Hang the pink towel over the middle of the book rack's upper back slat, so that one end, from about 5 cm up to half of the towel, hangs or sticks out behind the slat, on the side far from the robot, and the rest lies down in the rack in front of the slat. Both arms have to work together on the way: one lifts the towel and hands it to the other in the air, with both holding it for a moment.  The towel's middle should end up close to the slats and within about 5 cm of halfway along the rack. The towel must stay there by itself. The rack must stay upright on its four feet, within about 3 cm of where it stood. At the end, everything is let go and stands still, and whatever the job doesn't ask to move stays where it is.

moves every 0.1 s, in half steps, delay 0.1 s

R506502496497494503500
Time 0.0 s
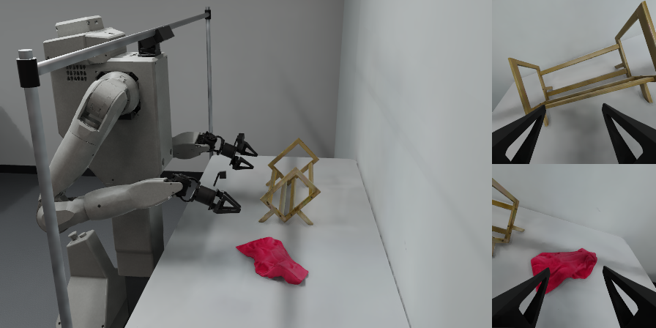C521 R497684626593536490500471404089e341689628 L512685751592537490477531408089e359689782

R510514487494490508500
R523518477486476516500
R532520466480468520500
R541524457476460525500e567464331
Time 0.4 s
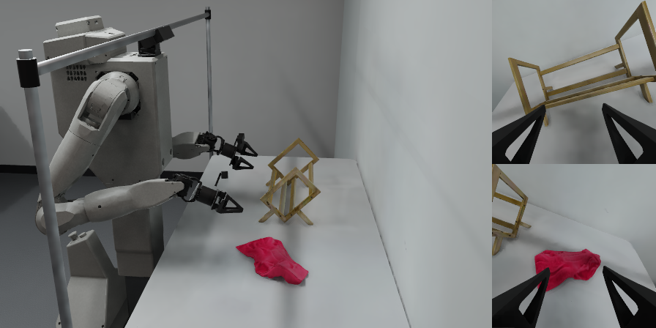C521 R498685627592540499513468406089e343688620 L512685751592537490477531408089e359689782

R545524452473454527500e583448316
R550526450471448531500e596432304
R555528443468444534500e612412298
R560530439464438537500e627394294
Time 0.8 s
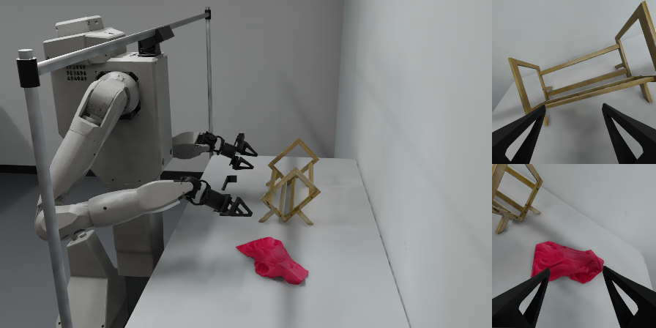C521 R503688624585551514537462415089e352683598 L512685751592537490477531408089e359689782

R563530431462434538500e643378296
R564532428460430541500e655364304
R564528423458432541500e657364324
R558520418462442536500e640376354
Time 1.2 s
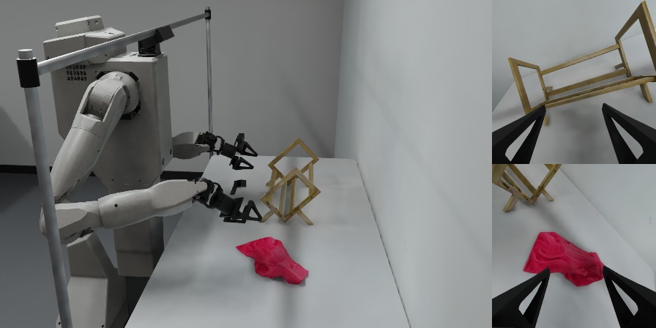C521 R509693622573563527560459431089e365674579 L512685751592537490477531408089e359689782

R557514414462446532500e634386377
R551508413466456527500e616402404
R550506421469460526500e607418429
R544504430473466521500e592436449
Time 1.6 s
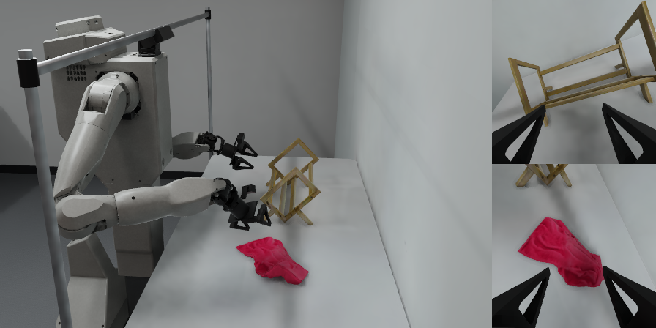C521 R514697617554577535582462457089e382662564 L512685751592537490477531408089e359689782

R544504439476466520500e590450465
R542502444479470517500e580462476
R543502447479470517500e580470487
R542498453481474514500e570478494
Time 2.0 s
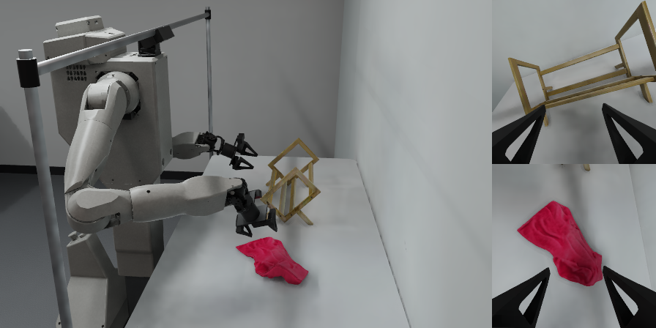C521 R518700611538586535592469478089e394656560 L512685751592537490477531408089e359689782

R543498457483474514500e574484500
R540496463486478511500
R542498464486476511500
R537496475491482507500
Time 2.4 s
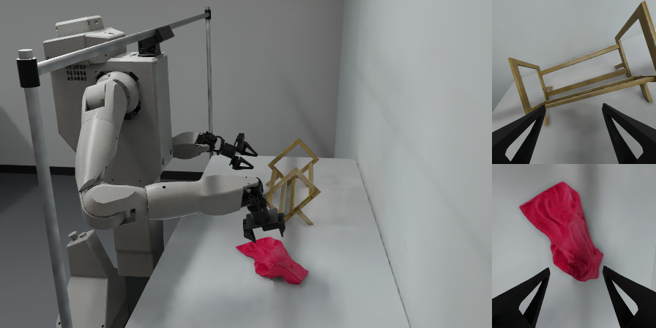C521 R521702606524592532597476496089e404653560 L512685751592537490477531408089e359689782

R539498480490480509500
R528502480490484509500
R537504479487476514500
R543506471484468517500
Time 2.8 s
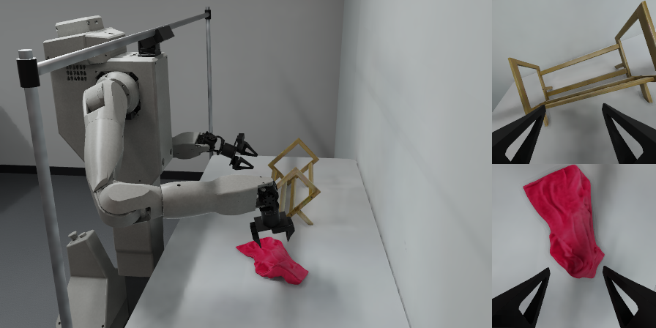C521 R525704603511596527598485513089e414653563 L512685751592537490477531408089e359689782

R554506467481464518500
R549498478486472511500
R541494487492482508500e558474512
R523494493497494503500e529476498
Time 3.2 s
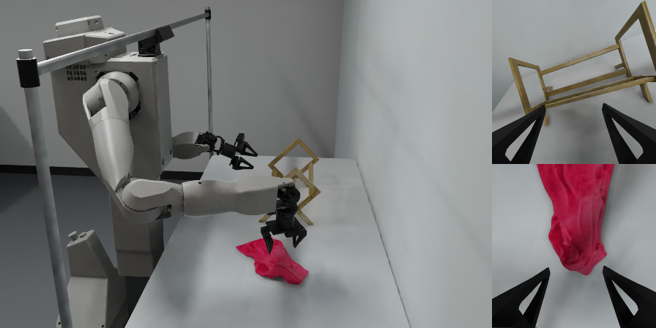C521 R531707598495598517593499536089e427653568 L512685751592537490477531408089e359689782

R512492488
R510488482
R505496485
R505498489
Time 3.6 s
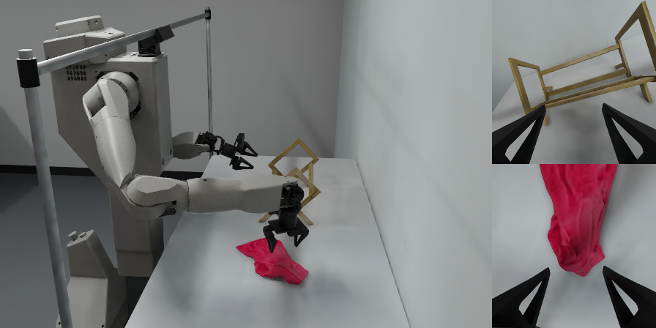C521 R532707599493599516592501539089e430650568 L512685751592537490477531408089e359689782

R503498493
R503498497
hold
hold
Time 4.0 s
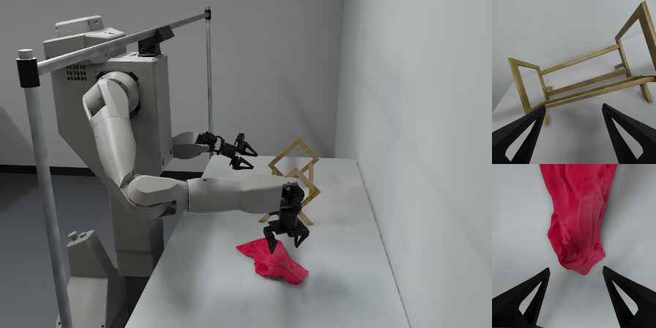C521 R532707598493599515592501538089e430650568 L512685751592537490477531408089e359689782

hold
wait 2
R507520505
R512540512
R509566519
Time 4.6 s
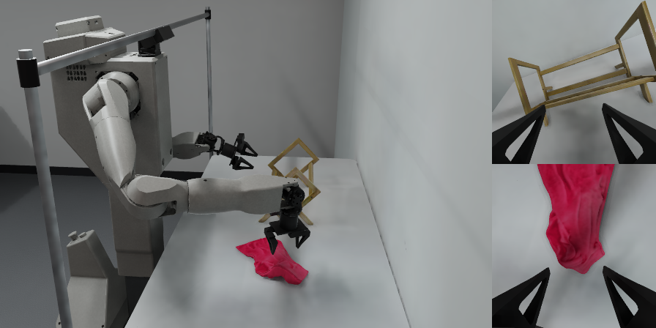C521 R534708597494599515593500537089e431651568 L512685751592537490477531408089e359689782

R503584532504498502500e512518523
R496582529e508516517
R490570518
R496540509
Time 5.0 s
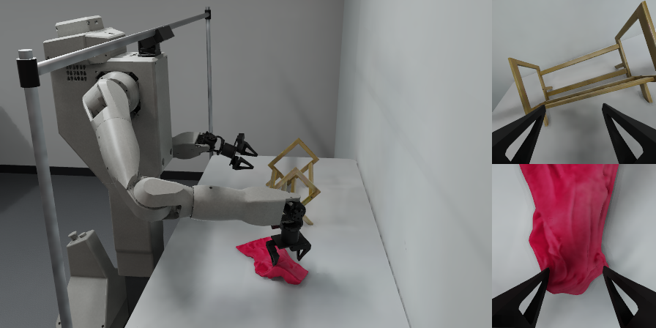C521 R535721600494598516593500537089e433653572 L512685751592537490477531408089e359689782

R499536508
R496530509500500500460
R496526509500500500460
R498522510501500498460
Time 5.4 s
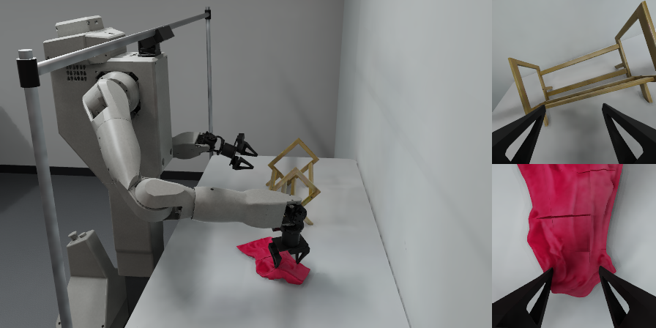C521 R535723600493598516593501537056e433654573 L512685751592537490477531408089e359689782

R497522512502500496460
R494522513501498498460
R494520513500498500460
R493520512502500501460
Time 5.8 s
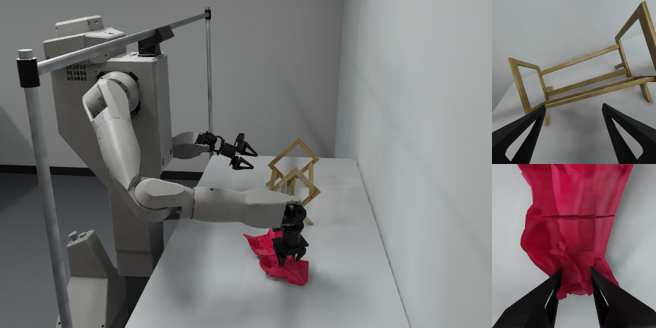C521 R536723600494599516593499536046e433654573 L512685751592537490477531408089e359689782

R493520510
R493520512
R493520512
R493520510
R493520510
R493520512
R493520510
R493520512
R494512513504502502490 L502496496503502497500
R494506515505506502490 L501492494508504497500
R496488518510516502490 L502484490516510494500
R497470521514522504490 L503478484522514490500
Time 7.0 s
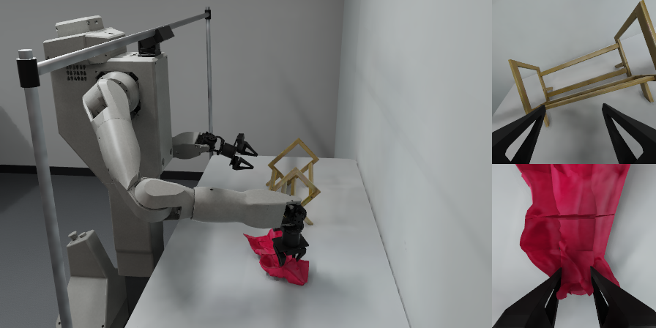C521 R536723600495598518594499533046e433654573 L512685750592537490476534409089e360689784

R498450519517530505490 L505466478531518485500
R504430517519536506490 L506460472535522485500
R507418514522540505490 L507456470540524483500
R507418514522540505490e487476475 L508452471543526482500
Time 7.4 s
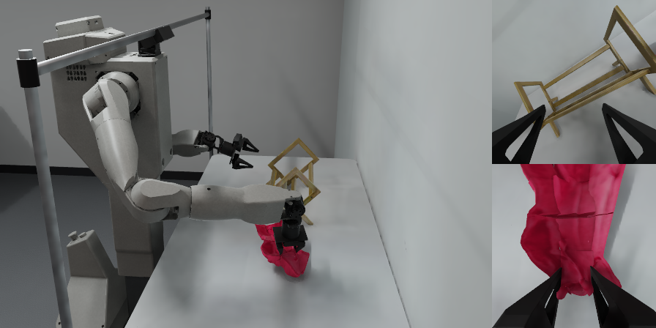C521 R536713605497595532599500511046e431654571 L513679746594531485470555422089e365686797

R504426517523540508490e485478474 L507454468543526482500
R500434511520540509490 L507452468543526482500
R503440512521540507490 L507452468541526481500e567462577
R502442516524540506490 L508452471541526481500e569460572
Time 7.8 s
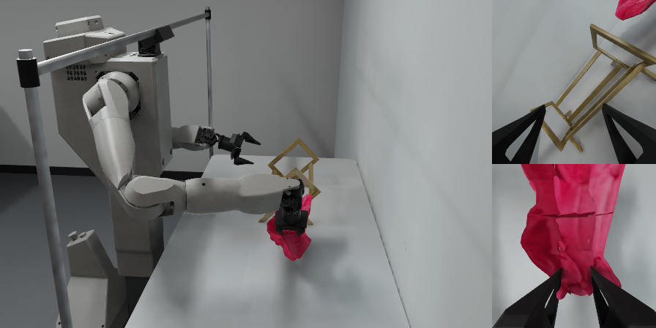C521 R538697608504588546598505481046e429651567 L514671739594526477466578447089e376679814

R497460512523540508490 L508452471541524481500
R493472512523540508490 L506452466541526481500
R493476512523540508490 L509450469542526479500
R489476515525540509490 L511452470543524477500
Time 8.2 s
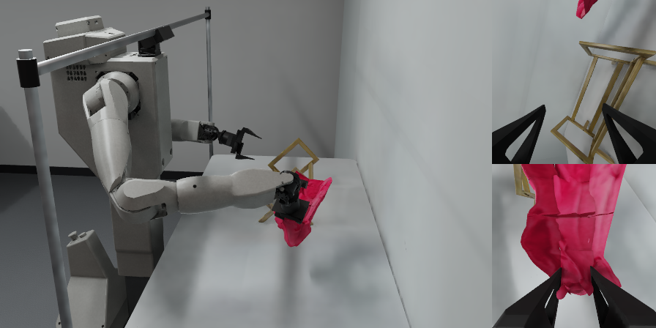C521 R541686610518580557588513454046e424652566 L515664733592523467469592477089e390671827

R492476514524540510490 L513458466541522476500
R493476516524540510490 L514460463539522476500
R493478525525538509490 L519464460536522472500
R492478529527538508490e459484473 L523470458535520470500e557488503
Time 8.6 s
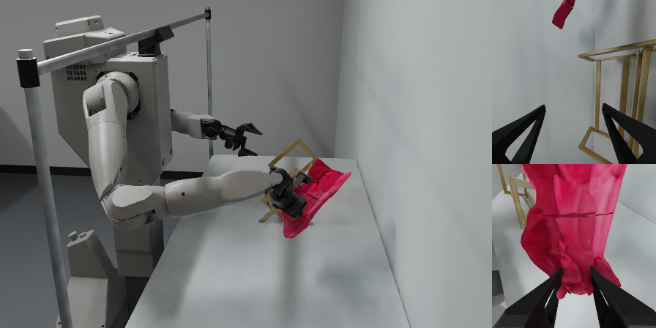C521 R542676609536571561567527430046e417657567 L516656723588518457486598511089e406662835

R492482527526538509490e457442440 L526480457536518468500
R493470512526544511490e452422425 L526484455534518467500
R501446498528554510490e453434438 L528484451531520468500
R504432502532562512490e456462461 L529482454531518468500
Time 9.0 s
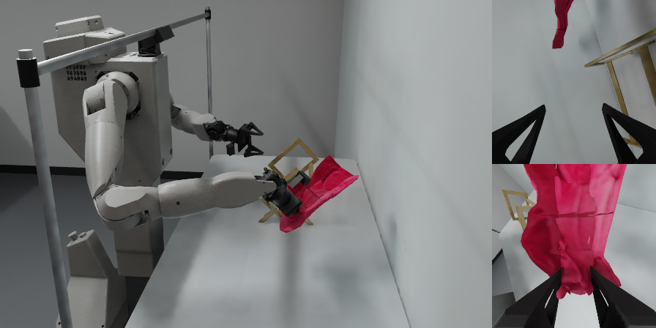C521 R541676614542565563555538425046e412657564 L519654715586511449507594533089e415661834

R501442527538562519490e465500489 L528482451532518466500
R501448548544562524490e475526513 L526482450532518466500
R503456573551558529490e492544529 L528484451531518468500
R508456593554556530490e507548538 L528484451531518468500
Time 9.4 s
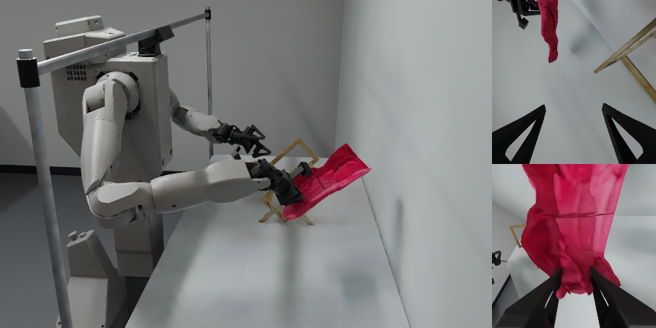C521 R544666615557557559533549420046e409654562 L524652706580506440533580551089e424662831

R515450611558552532490e524548545 L528484451532518466500
R519448622560548533490e537554555 L528484451532518466500
R520448629560544533490e549562572 L528482451532518466500
R524446630557540529490e556570588 L526482450532518466500
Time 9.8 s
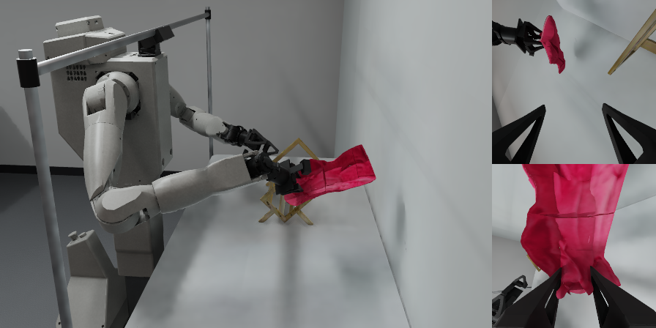C521 R548660626566551555503572430046e411661568 L528651696572503431556556561089e434662827

R524446626549532522490e559570595 L526482450531518468500
R526450610543530517490e554564596 L525484452529518469500
R523456587536524513490e546550584 L524484460525514474500
R517462571529518508490 L521488468520510478500
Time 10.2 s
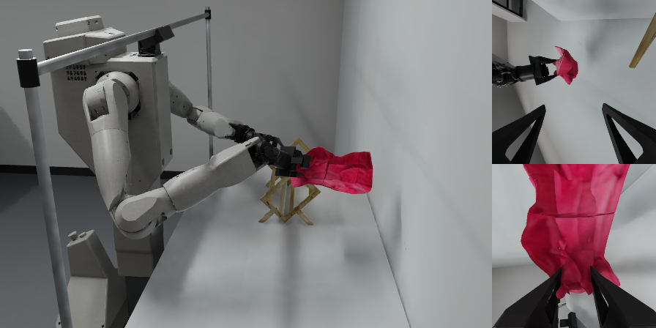C521 R553652646572545553477587456046e420671582 L532649686564504423573528562089e444660823

R511472549520512504490 L512490477515508485500
R509482530514508504490 L509494484510506491500
R504490515505504502490 L505496493504502495500
R500492509 L505500498
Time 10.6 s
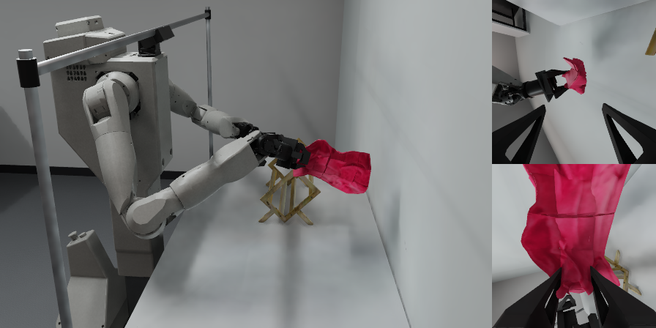C521 R555648654574542552470590469046e425676591 L534647682560506420578515560089e449659820

R499496506
R498498505
R498498505
R499498506
R500498504
hold
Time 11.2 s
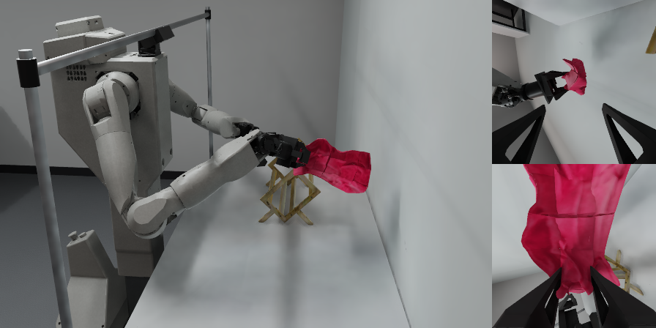C521 R555647654575542552470590470046e425676591 L534647682560506420578515560089e450659819

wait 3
L510502487493496506500
L523502473489490510500
L537502451482484516500
L524500456484488512500
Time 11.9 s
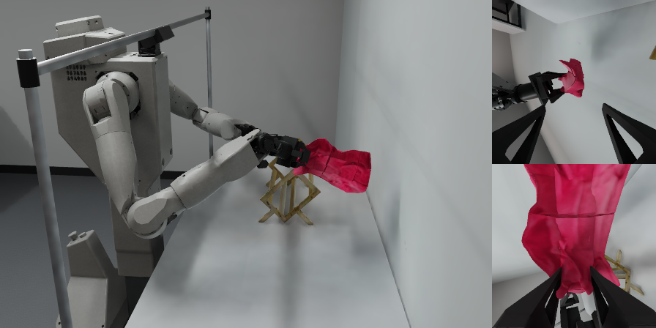C521 R555647654575542552470591470046e425676591 L538648679564506423574520564089e451662815

L529500449481488514500
L523502468487490510500
L538502462492492508500
L543500447494496504500
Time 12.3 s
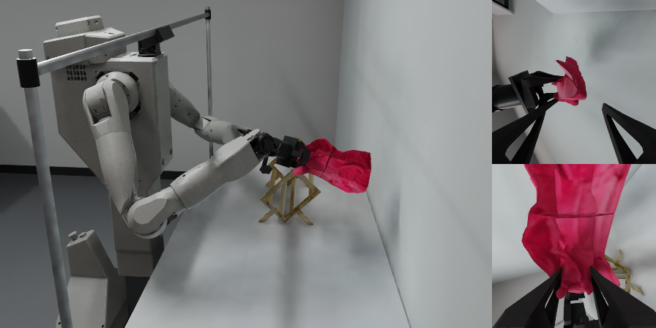C521 R555647654575542552470591470046e425676591 L544649670570504428567533567089e455669802

L553500449
L547492448
L529492464
L520494478
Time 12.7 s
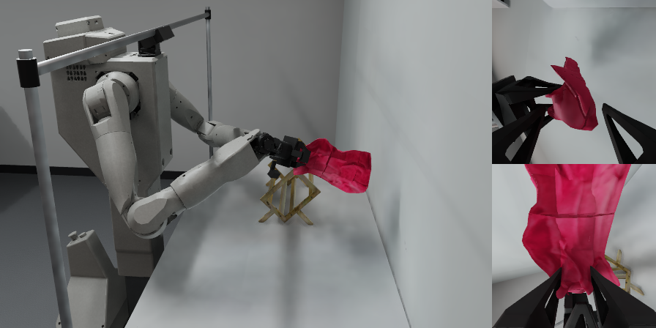C521 R555647654575542552470591470046e425676591 L552650662571503430565535567089e459671793

L512496492500500500495
L505498498500500500495
L502498501500502500490
L502498501500502500490
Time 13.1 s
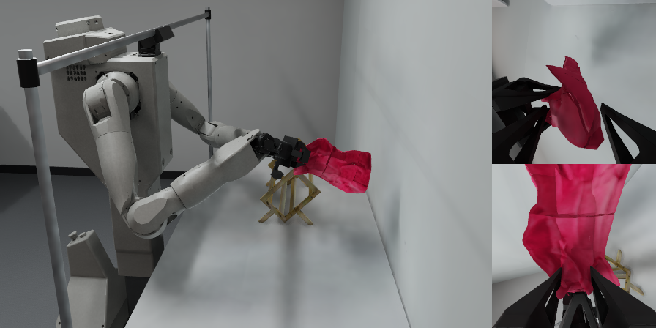C521 R555647654575542552470591470046e425676591 L554649660571503430565535567083e461671790

L502498501500500500490
L502498501500500500490
L499500502500500500490
L499500502500500500490
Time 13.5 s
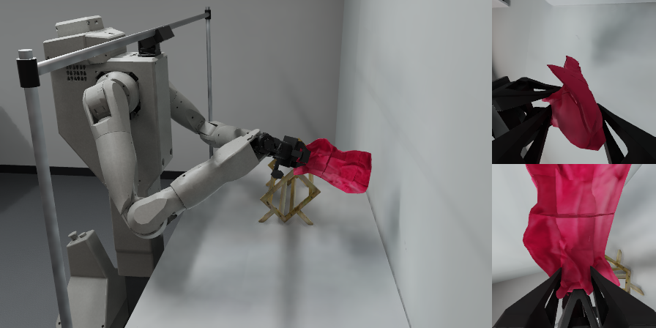C521 R555647654575542552470591470046e425676591 L554649660571503429566535567064e461671790

L500498500500500500490
L500500500500500500490
L500500500500500500490
L500500500500500500490
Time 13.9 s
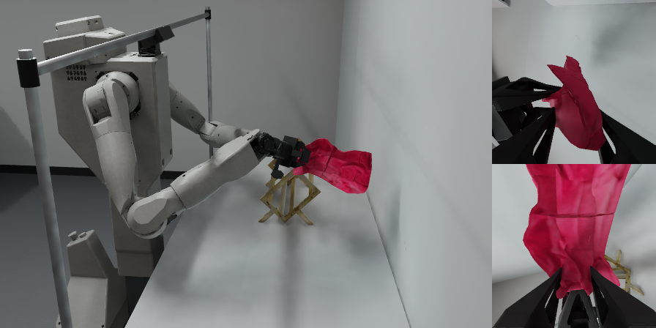C521 R555647654575542552470591470046e425676591 L554649660571503429566535567048e461671790

L500500500500500500490
L500500500500500500490
L500500500500500500490
L500500500500500500490
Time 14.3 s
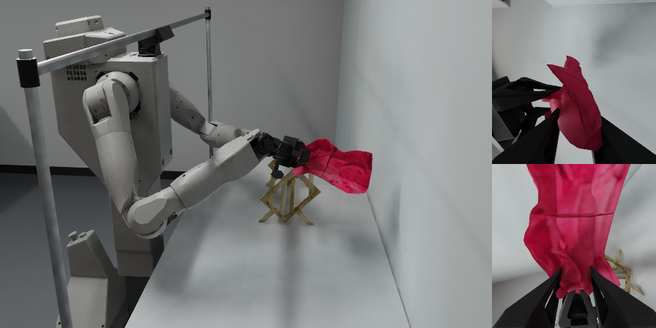C521 R555647654575542552470591470046e425676591 L554649660571503429566535567037e461671790

L500500500500500500495
L500500500500500500495
L500500500500500500495
L500500500500500500505
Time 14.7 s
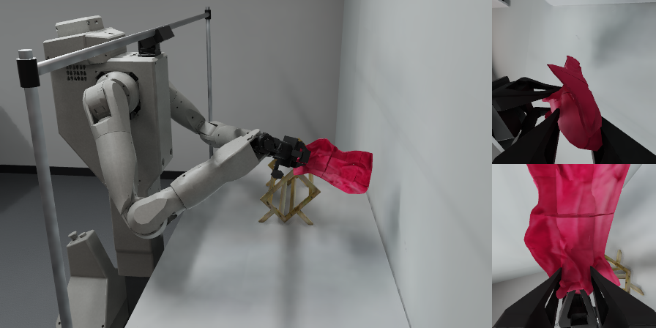C521 R555647654575542552470591470046e425676591 L554649660571503429566535567036e461671790

hold
hold
hold
R498500499500500500514
R500500500500500500505
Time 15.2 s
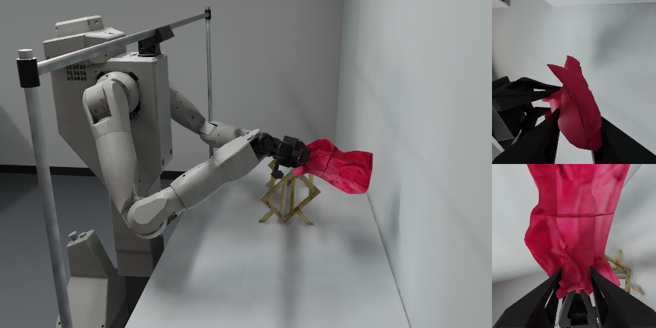C521 R555647654575542552470591470046e425676591 L554649660571503429566535567036e461671790

hold
hold
hold
hold
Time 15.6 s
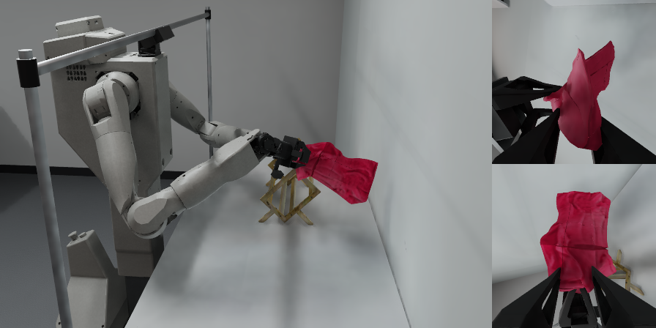C521 R555647654575542552470591470050e425676591 L554649660571503429565535567036e461671790

R496500498500500500530
R493498497500500500530
R480490480500500500525 L504498502497498501500
R471476467501498498510 L506500501496496505500
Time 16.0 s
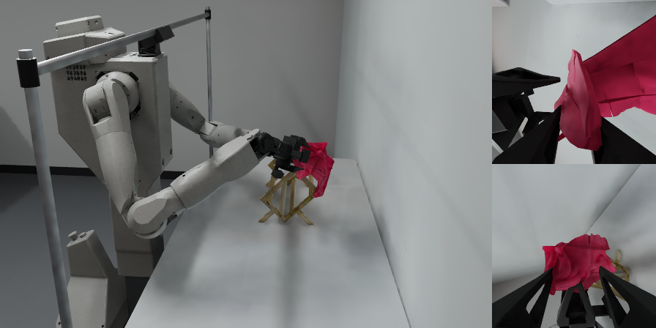C521 R554647654574542552470590469079e425676591 L554649660571502430565535567036e461671790

R477472438501500498508 L518500504486490511500
R491480415 L530498507480484515500
R517492407 L542496509472478520500
R538504412 L546496509465476524500
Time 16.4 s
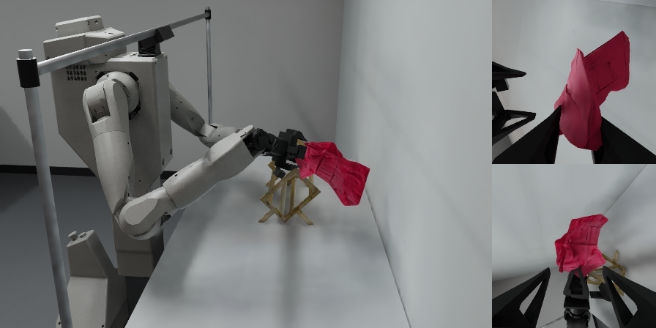C521 R552638637576540551473591470088e422675588 L560648662577502437554549568036e460674784

R537514444 L549496508463474525500
R527506464 L546496505465474526500
R513498480 L545496507465476526500
R506492492 L547494507463476525500
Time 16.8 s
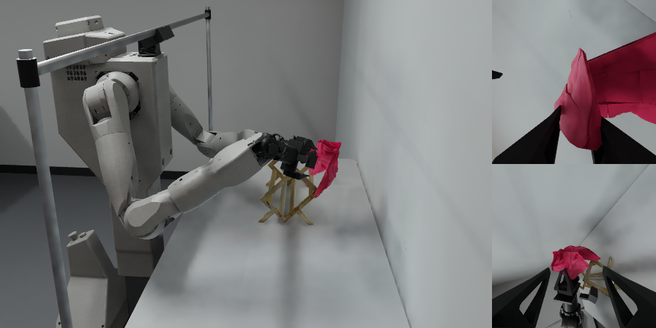C521 R558642629575542552470591471088e425676591 L571647665587503452531573561036e458679773

R503496499 L542496523463474525500
R500500500 L535500535465474526500
L524506556465474526500
L516508573465474526500
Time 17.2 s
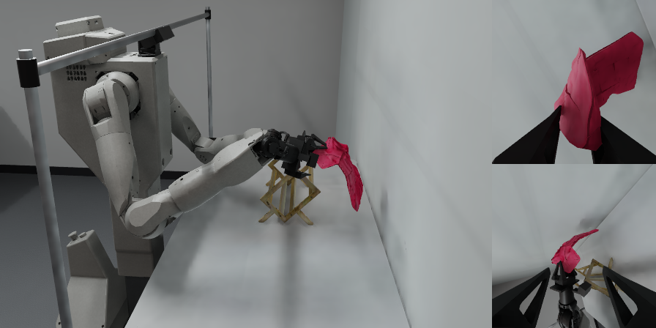C521 R558641629575541552470591471088e426676592 L578646671593508465510588546036e456681764

L512512588465474526500
L507508588465474524500
L505508589467474525500
L504508587467476525500
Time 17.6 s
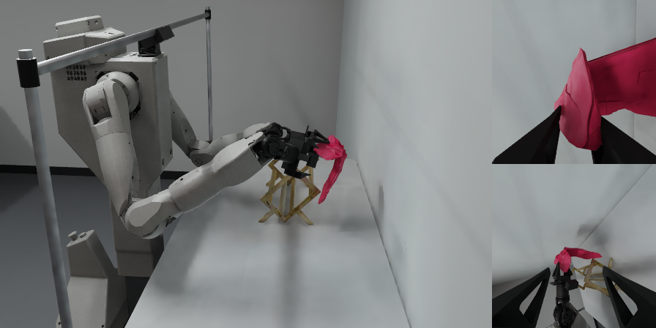C521 R558641629575541552470591471088e426676592 L581648690596519480485596523036e452685761

L498512591474482519500
L493516595482486516500
L483526599492492514500
L479532609499496513500
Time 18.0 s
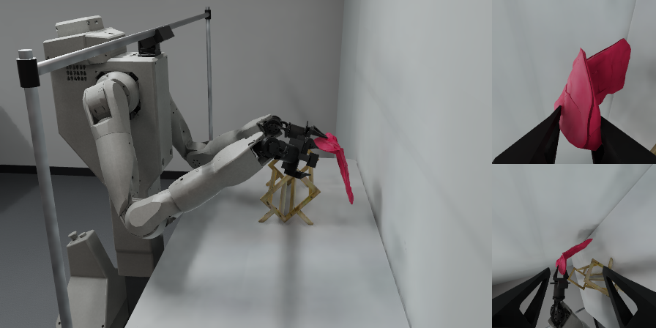C521 R558641629575541552470591471088e426676592 L581650707595530487471595505036e448687763

L472532608501498512500
L468536604503498512500e454510565
L453536582504500511500
L439540565501500512500
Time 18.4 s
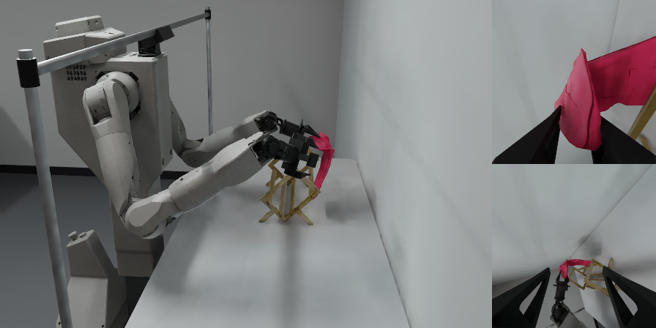C521 R558641629575541552470591471088e426676592 L576655728592537489463593504036e441688776

L421546542502502516500
L414550532503500519500
L415552524504500521500
L421552522504500526500
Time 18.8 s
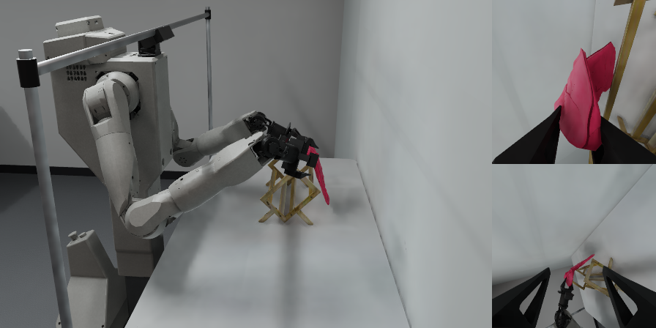C521 R558641629575541552470591471088e426676592 L561663736587548489452588506036e430690784

L434560517505500533500
L444566513504500537500
L464572508504500535500
L475580507505498533500e504492517
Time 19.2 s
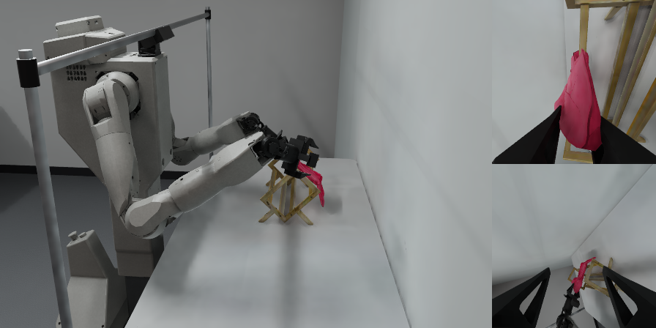C521 R558641629575541552470591471088e426676592 L549675739574567490434575508036e424691789

L492586503503498528500e507494509
L503582503504500521500
L513570506503498514500
L514562502501498512500
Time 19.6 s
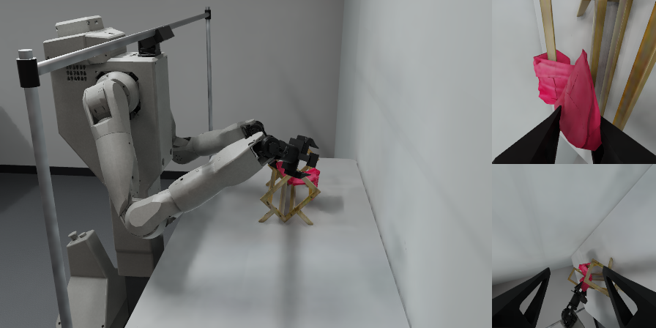C521 R558641629575541552470591471088e426676592 L547692739561579492421561509036e425690790

L512554497501500507500
L511548494
L508536497498500504500
L503528497
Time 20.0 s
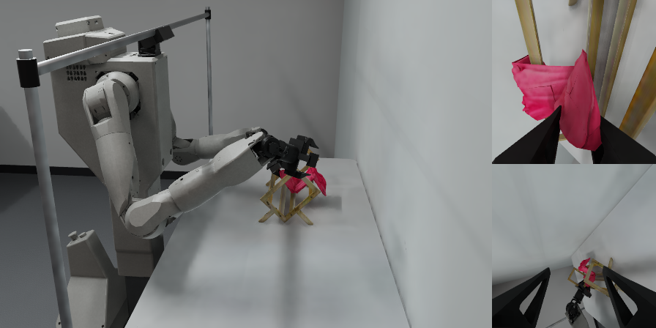C521 R558641629575541552470591471088e426676592 L550701739558581494419558510036e425690788

L501514498
L498506499
hold
hold
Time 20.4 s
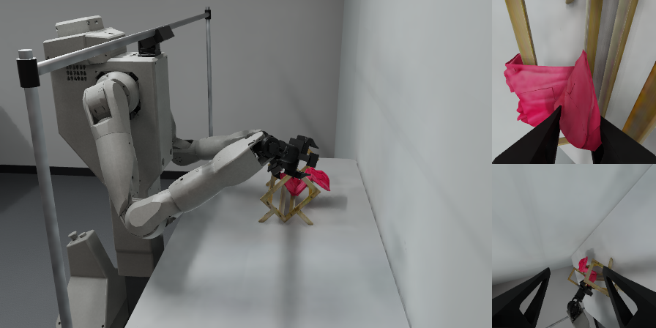C521 R558641629575541552470591471088e426676592 L550703739557582493419557509036e425691788

hold
L498502499502500501520
L500500500502500501520
L501500498500500500514
hold
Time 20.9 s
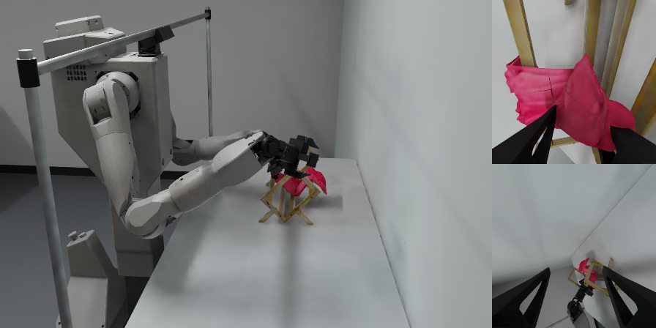C521 R558641629575541552470591471088e426676592 L550704739557582493419557510054e425691788

hold
hold
hold
hold
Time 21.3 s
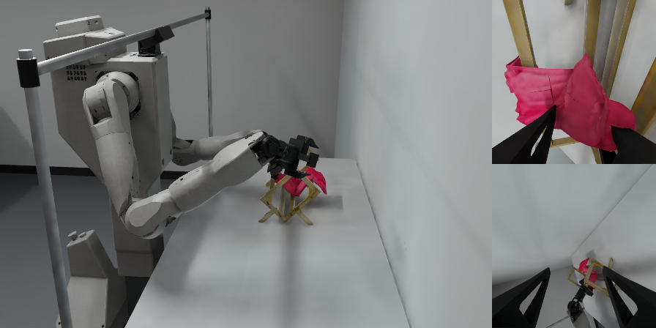C521 R558641629575541552470591471088e426676592 L550704739557582493418557510054e425691788

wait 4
L493490501
L486480503
L470458504
L457440508
L444424513
